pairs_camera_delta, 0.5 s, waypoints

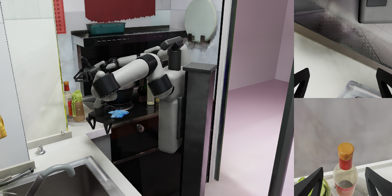R -432 -116 1645, -88 43 -22, -37 -31 88, 57. L -239 163 1390, -3 93 37, 86 21 -46, 89. Base. Camera 725, 0 -94 -34

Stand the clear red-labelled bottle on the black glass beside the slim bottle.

R: position x=-41 y=+14 z=+5 rotation rx=+0.0 ry=+0.4 rz=+0.3 grip=+1 | L: position x=+0 y=-1 z=+0 rotation rx=+0.0 ry=+0.2 rz=-0.4 | base forward=+0 left=+0 turn_left=-0.1
